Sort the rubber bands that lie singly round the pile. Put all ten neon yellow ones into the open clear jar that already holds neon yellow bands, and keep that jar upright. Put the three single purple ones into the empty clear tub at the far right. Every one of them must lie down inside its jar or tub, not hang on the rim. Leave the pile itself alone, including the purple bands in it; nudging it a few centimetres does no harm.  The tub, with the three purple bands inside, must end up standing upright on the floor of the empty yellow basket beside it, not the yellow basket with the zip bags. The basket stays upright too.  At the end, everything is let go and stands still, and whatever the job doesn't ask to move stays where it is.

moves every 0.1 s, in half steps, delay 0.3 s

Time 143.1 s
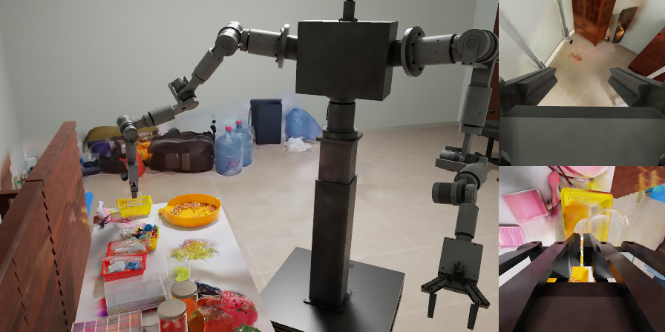C520 R368711718489594532469466589003e436600731 L619680462466567434411500546076e686623586 E500545

R501508497
R500502500
hold
hold
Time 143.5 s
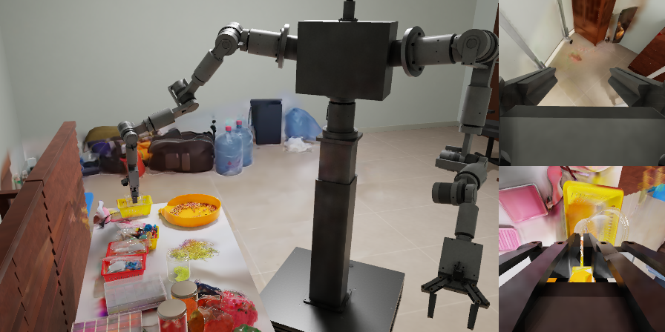C520 R368715718489594532469466589003e436602728 L619680462466567434411500546076e686623586 E500545

R500500500500500500540
R500500500500500500540
R500500500500500500532
R499500498500500500512
hold
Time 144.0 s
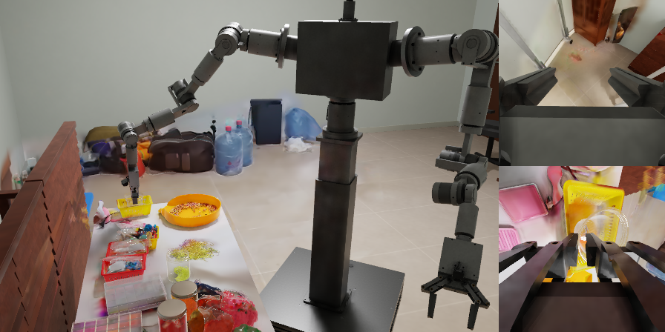C520 R368715718489594531469466589036e436602728 L619680462466567434411500546076e686623586 E500545

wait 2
R500498500
R500496500
R504478494
R504460487
R513436480495500498500
R523416475491500496500
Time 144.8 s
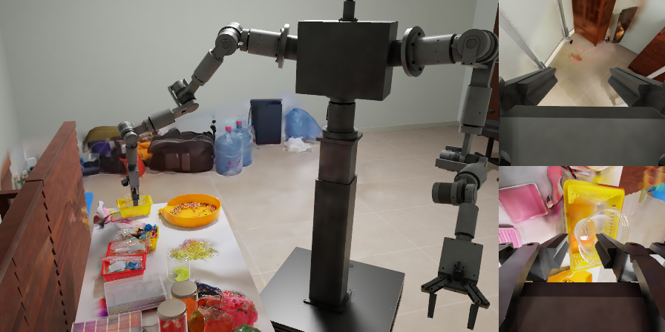C520 R369712717489594532469466589041e436601730 L619680462466567434411500546076e686623586 E500545

R540414482481500494500
R553420485473500491500
R557436498480502492500
R554446505487502495500
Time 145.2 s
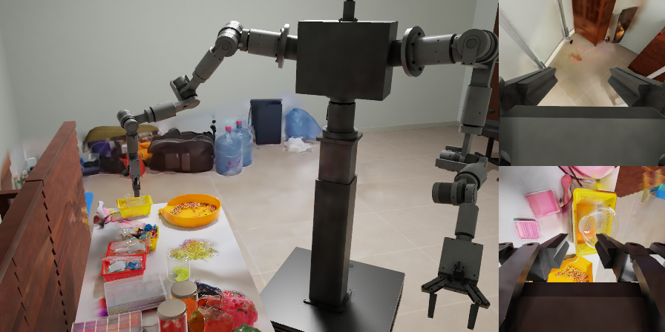C520 R373697711491597523468475591041e438597738 L619680462466567434411500546076e686623586 E500545

R538464504494500496500
R522480505
R510492502
hold
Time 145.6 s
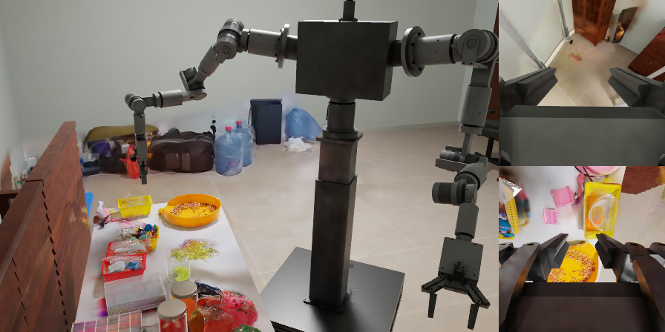C520 R384685712495599513467487594041e444593749 L619680462466567434411500546076e686623586 E500545

hold
hold
hold
hold
